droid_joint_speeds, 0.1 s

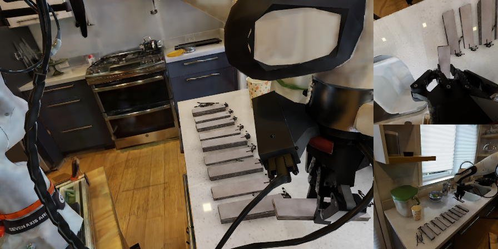R joints -26 21 -15 -104 8 123 -4, 484 -403 64, -2 3 -100, 66 75 1, 36. Camera 241 -516 369, 33 80 -49, 87 -46 -17

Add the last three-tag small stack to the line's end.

[-0.02, -0.33, -0.01, -0.48, -0.15, 0.15, -0.32, 1.00]
